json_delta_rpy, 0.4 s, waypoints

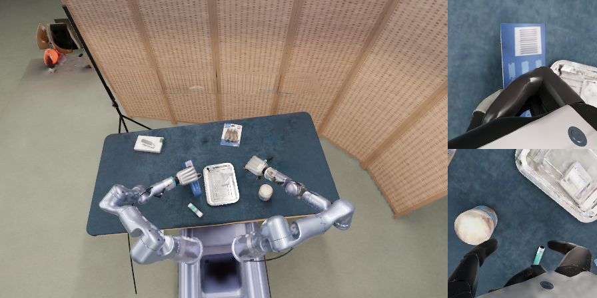R 388 -203 156, 4 1 -100, 73 68 3, 64, tips 15 87 124, 6 137 143, -6 83 88, -24 75 84, -40 78 72. L 423 137 91, 43 -5 -90, 28 -94 18, 48, tips -17 89 122, -6 128 144, 6 79 94, 21 77 76, 36 81 62. Camera -162 -35 1337, 52 -1 -85, -5 -100 -2

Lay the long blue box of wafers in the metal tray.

{"right": {"position": {"x": -32.6, "y": -39.6, "z": -30.4}, "rotation": {"roll": 0.2, "pitch": 1.2, "yaw": 9.3}, "grip": 0.79, "thumb": {"thumb_x": -0.1, "thumb_y": -3.6, "thumb_z": 3.6}, "index": {"index_x": 0.6, "index_y": 5.5, "index_z": -0.2}}, "left": {"position": {"x": -8.0, "y": -63.4, "z": 6.9}, "rotation": {"roll": -0.2, "pitch": 0.2, "yaw": -12.2}, "grip": 0.38, "thumb": {"thumb_x": 0.0, "thumb_y": -0.1, "thumb_z": 0.1}}}
